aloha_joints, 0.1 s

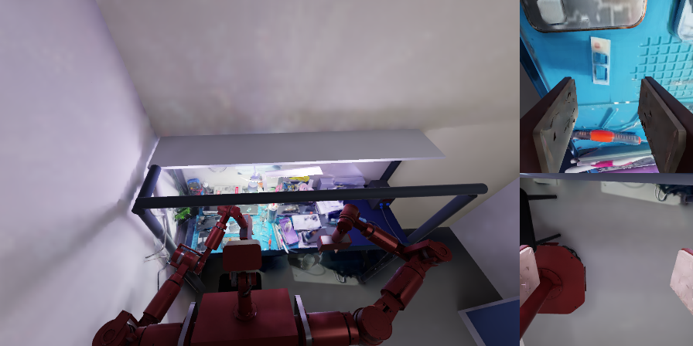R joints 32 34 13 -110 92 101 53, 334 -413 147, 1 -1 -100, 2 -100 1, 74. L joints -22 112 108 32 -27 -102 62, 475 -24 55, -1 -26 -97, 100 -9 1, 33. Camera -62 -35 1186, 68 -4 -73, -6 -100 0
[-0.380, 1.949, 1.880, 0.551, -0.477, -1.781, 1.079, 0.45, 0.563, 0.585, 0.232, -1.923, 1.609, 1.763, 0.919, 1.00]

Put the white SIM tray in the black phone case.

[-0.382, 1.953, 1.880, 0.546, -0.481, -1.784, 1.085, 0.45, 0.563, 0.585, 0.232, -1.923, 1.609, 1.763, 0.919, 1.00]
